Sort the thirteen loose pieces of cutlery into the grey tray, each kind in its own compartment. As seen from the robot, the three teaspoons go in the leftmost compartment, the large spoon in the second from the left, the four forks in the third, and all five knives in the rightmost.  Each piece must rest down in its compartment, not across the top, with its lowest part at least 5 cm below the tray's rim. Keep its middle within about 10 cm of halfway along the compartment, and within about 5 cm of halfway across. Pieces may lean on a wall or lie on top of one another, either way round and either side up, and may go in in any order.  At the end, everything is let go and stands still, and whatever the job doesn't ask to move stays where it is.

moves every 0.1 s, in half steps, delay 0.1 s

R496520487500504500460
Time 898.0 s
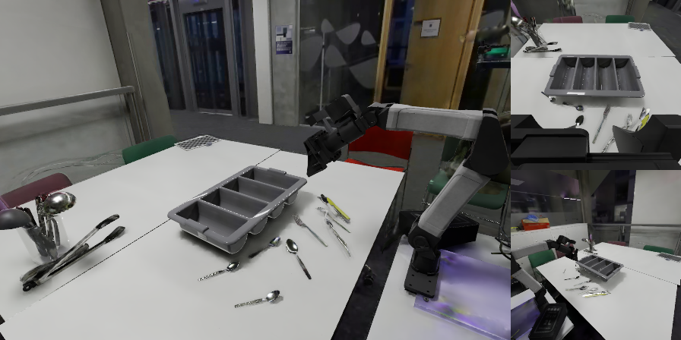C525 R539593446436564543556500583074

R491540477498510500460
R487566462498518498469
R488586456495526495491
R490582466495528495510
R492576473496536497500
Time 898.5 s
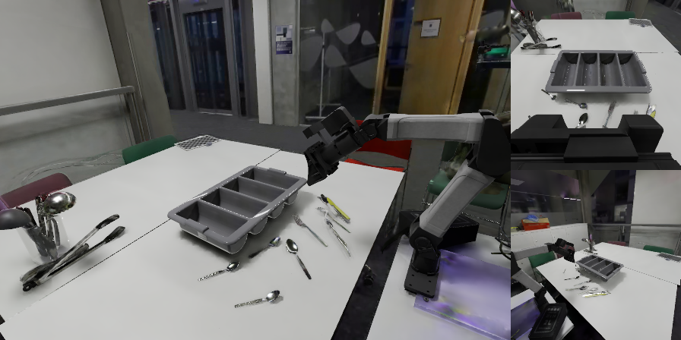C525 R536604437441566546561500579030

R489574476498542500500
R488580472498542500500
R490592470496546497500
R492594471497548496500
R493588473496546497500
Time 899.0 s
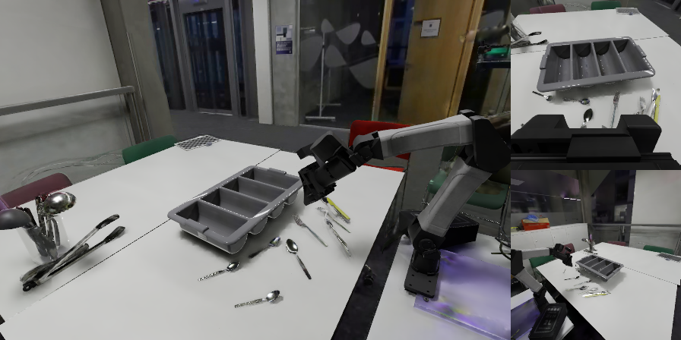C525 R533616430451567555574499567030

R494586471496546497500
R498588471498546498500
R498590467498544498500
R505568480500532498500
R510560485500528498500
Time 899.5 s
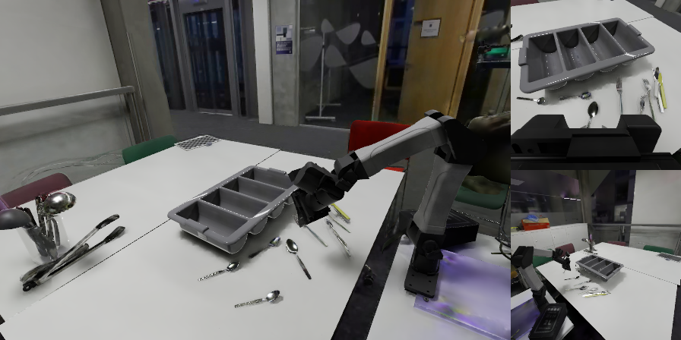C525 R528630423464569563586500550030

R512554487501524496500
R511560481501522494500
R511560479499518492500
R514546486501514492500
R513534490501512494500
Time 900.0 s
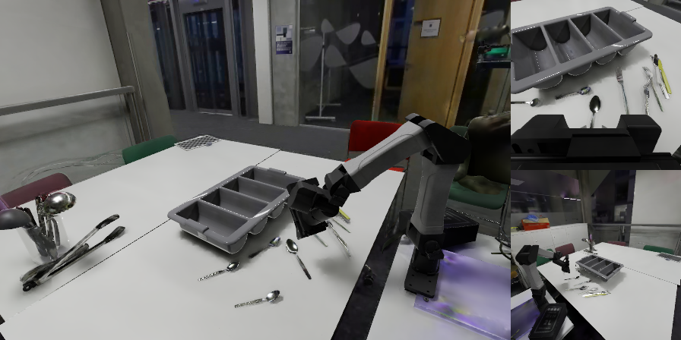C525 R528638420470569566591501541030

R513530492503510494500
R511530491503508494500
R511530491503506492500
R511530493501504492500
R511530493501504492500
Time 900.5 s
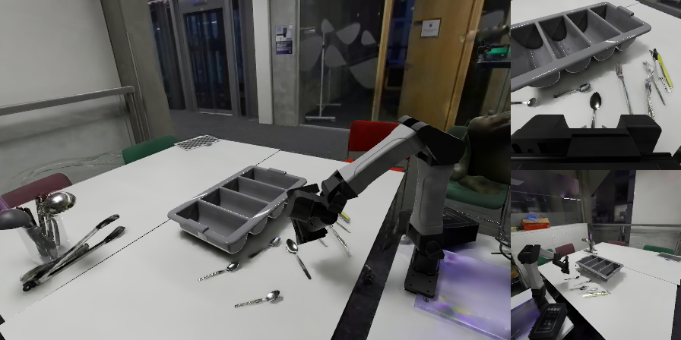C525 R527641418472569567593501538030

R511526495503504492500
R511520495503502494500
R510516497503502494500
R512514500503502494500
R512514502503502494500
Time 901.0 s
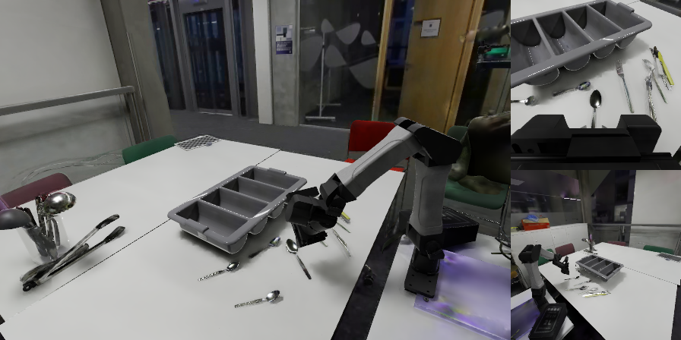C525 R527642417473569567593500538030

R512514500503502494500
R512514500503502494500
R510512499
R510508501
R510506501
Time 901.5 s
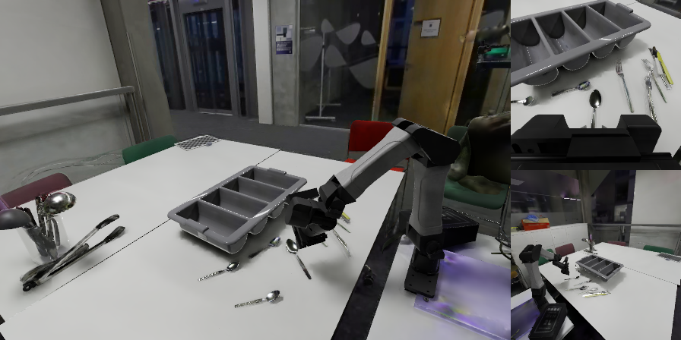C525 R527643417474569568593499537030

R510506501
R508504501
R506502501
hold
hold
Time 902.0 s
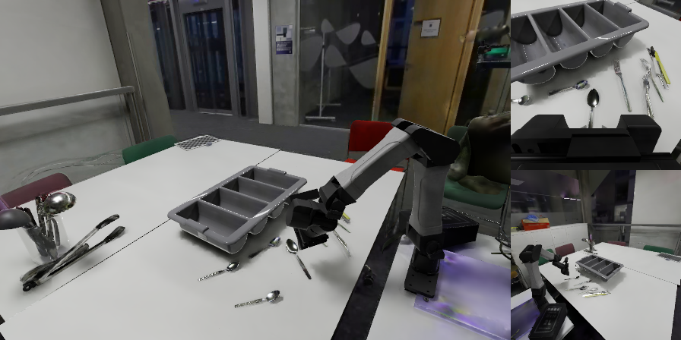C525 R529644417475569568593498536030

hold
R492508511498502500500
R485516520498504500500
R478528529498508502500
R469530536499510504500
R464530530499508508500
R461524521499504510500
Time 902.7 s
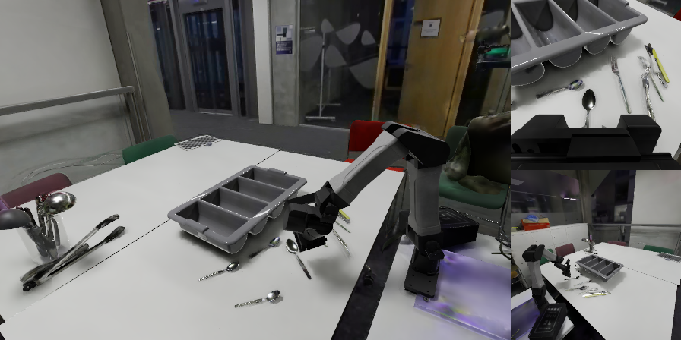C525 R529652422483570569595493531030

R462512513498502512500
R464508509498500512500
R471510506499500510500
R475512505499500508500
R479510503499500506500
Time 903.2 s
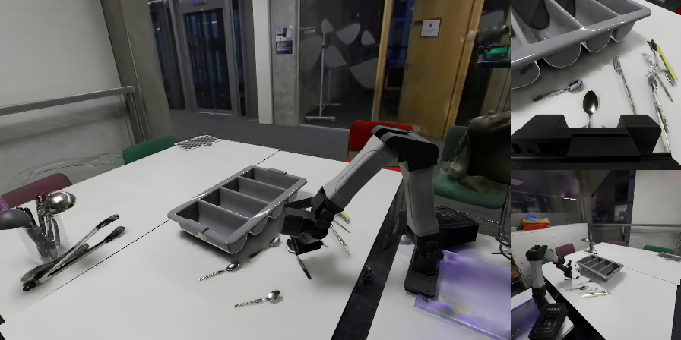C525 R527655423482570570595495530030

R481510504499500506500
R483512504499500506500
R485512504499498506500
R488512502499498506500
R490512503
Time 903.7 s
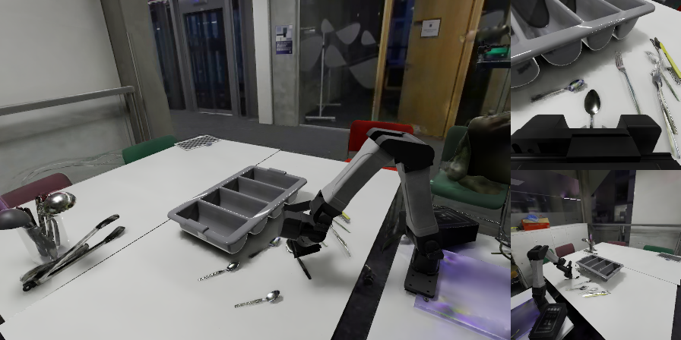C525 R526657423481569570595496530030

R488508502
R488504502
R490502503
R490500503
R492500503
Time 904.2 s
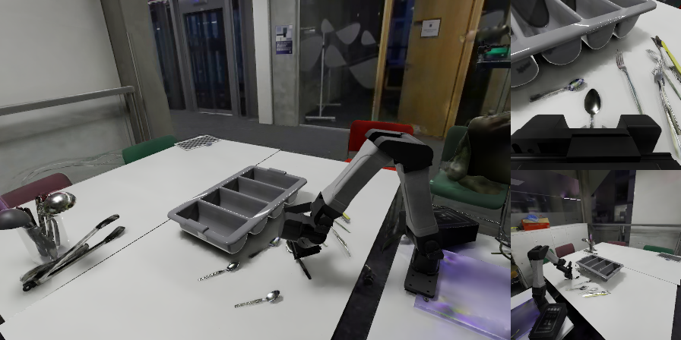C525 R526658423480569570595497530030

R492500501
R496502501
hold
hold
hold
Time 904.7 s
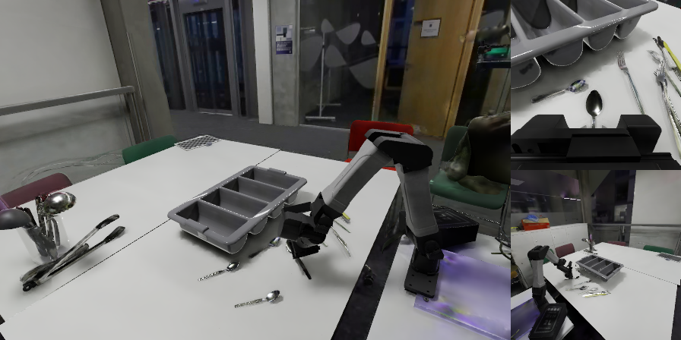C525 R525658423479569570595498531030

hold
hold
R500500498498500500470
R500500498500500500470
R500500500500500500483
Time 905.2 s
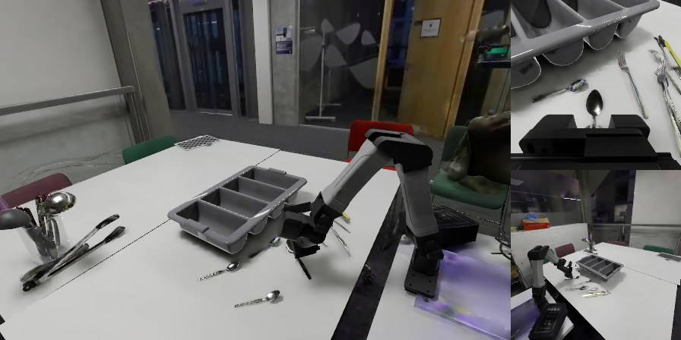C525 R525658423479569569595498531000

hold
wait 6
R502500500500502500526
R502500500500502500526
R500500500500500500522
hold
